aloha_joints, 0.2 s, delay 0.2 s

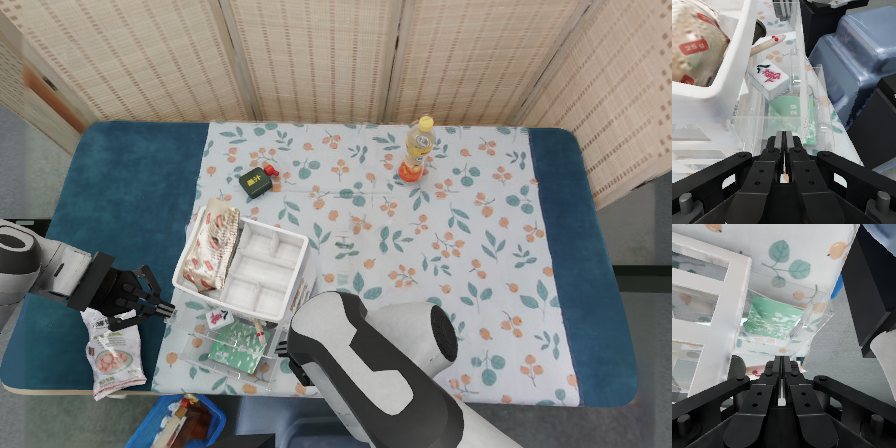R joints 27 -14 17 -163 99 147 0, 266 68 164, 3 70 -72, -100 2 -2, 1. L joints 19 5 9 -139 -31 103 110, 347 297 168, -25 -68 -69, -94 33 1, 2. Camera 203 -28 869, 40 -1 -92, -5 -100 -1
[0.324, 0.079, 0.153, -2.429, -0.545, 1.804, 1.922, 0.02, 0.465, -0.252, 0.298, -2.852, 1.729, 2.563, 0.001, 0.02]

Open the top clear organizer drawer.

[0.369, -0.027, 0.197, -2.559, -0.450, 1.832, 1.984, 0.00, 0.518, -0.299, 0.327, -2.895, 1.666, 2.487, 0.030, 0.00]
